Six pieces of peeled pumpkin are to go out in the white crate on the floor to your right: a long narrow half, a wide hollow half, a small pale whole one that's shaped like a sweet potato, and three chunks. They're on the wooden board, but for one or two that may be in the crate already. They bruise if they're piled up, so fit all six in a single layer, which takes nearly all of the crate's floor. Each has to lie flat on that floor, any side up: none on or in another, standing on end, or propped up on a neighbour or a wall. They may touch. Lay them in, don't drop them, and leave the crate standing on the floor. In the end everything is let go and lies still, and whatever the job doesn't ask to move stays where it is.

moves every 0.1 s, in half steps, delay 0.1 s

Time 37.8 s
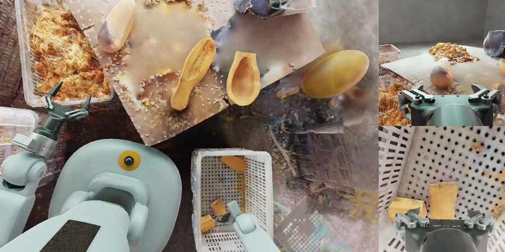C582 R581769141496598480593511535100e581607139 L427680294538526589592499461102e368658141

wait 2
R498520498
R498540496
R496552496
R498548496
R498540496
R500520498
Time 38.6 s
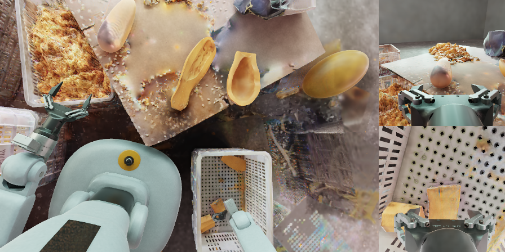C582 R580779141496598480593511535100e579616140 L427680294538526589592499461102e368658141

R500516498
R500518498
R498520500
R500518500
R500512500
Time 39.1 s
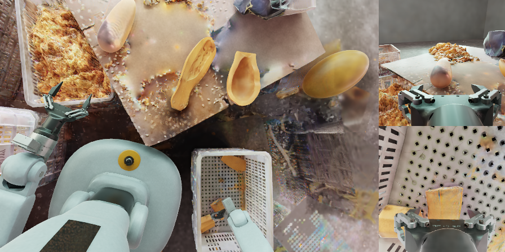C582 R580784140496598480593511535100e578620141 L427680294538526589592499461102e368658141

R500512500
R500514502
R498514500
R500508502500502500460
R502502502500502500460
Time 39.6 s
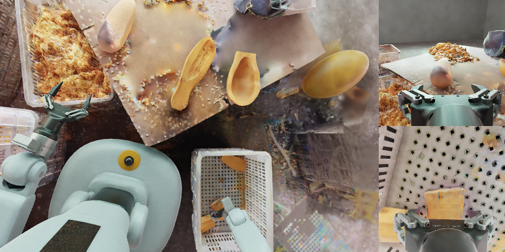C582 R579787140496598480593511534092e577623141 L427680294538526589592499461102e368658141

R502500502500500500460
R500500504500500500460
R500500504500500500460
R500500504500500500460
R500500504502500500460
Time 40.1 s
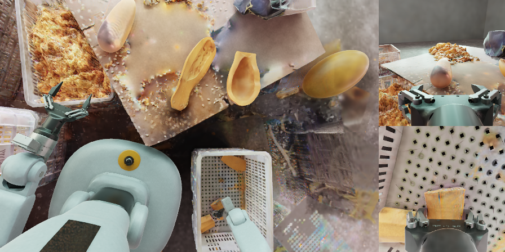C582 R579787140496598480593511534070e577623141 L427680294538526589592499461102e368658141

hold
hold
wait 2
R500484502
R500468502
R500440496
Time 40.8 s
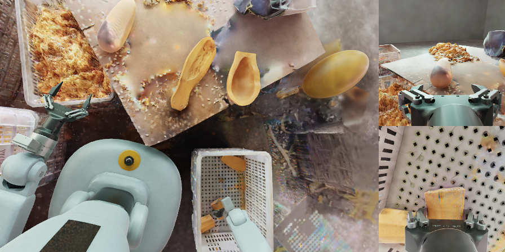C582 R579784142496598482593510534070e578619141 L427680294538526589592499461102e368658141

R499422490
R497402490
R494390492
R493382490
R494380492
